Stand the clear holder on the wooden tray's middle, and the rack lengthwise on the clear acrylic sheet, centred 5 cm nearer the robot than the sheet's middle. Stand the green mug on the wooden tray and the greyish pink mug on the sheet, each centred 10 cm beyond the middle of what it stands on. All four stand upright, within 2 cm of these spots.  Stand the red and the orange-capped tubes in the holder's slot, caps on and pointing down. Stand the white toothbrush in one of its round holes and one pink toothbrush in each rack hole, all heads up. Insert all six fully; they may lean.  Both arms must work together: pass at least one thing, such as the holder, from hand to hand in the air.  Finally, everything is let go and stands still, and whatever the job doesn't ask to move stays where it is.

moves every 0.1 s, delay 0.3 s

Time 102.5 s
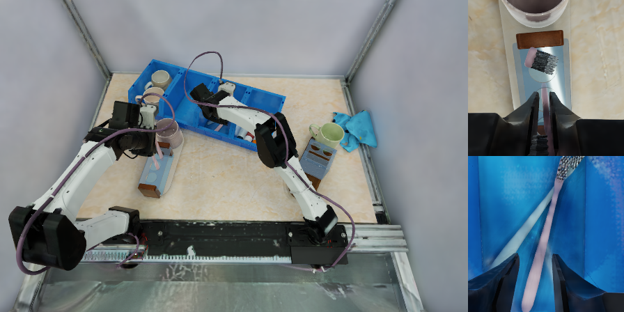C561 R494712412526571565592502462035 L434688358517582555597496476011

R499517495496499499500
R499506498
R499506498
R499506498
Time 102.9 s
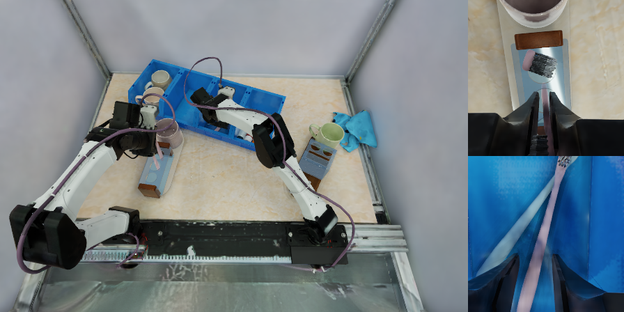C561 R494718411526573563593500462035 L435689358517582554597496476011

R499506498
R499506498
R500505498499499500481 L500500499500500501517
R499505498499499500481 L500500499500500501517
R499506498499499500485 L500500500500500501515
R499506498
R499506498
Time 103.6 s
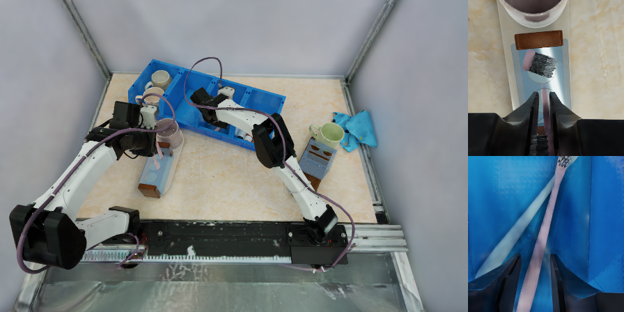C561 R494718411526573563593500462025 L435689358517582554597496476018

R499505498
R500506498
R500505498499500500482
R500505498499500500482
R500505498499500500488
